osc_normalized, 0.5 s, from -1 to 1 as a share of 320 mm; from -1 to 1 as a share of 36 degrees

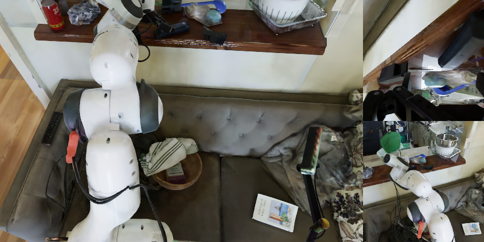R 821 -29 88, 44 -56 -70, 78 62 0, 87. Camera -116 -158 775, 56 4 -83, 8 -100 0

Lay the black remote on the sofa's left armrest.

[0.099, -0.043, -0.042, -0.006, 0.003, 0.002, -1.00]
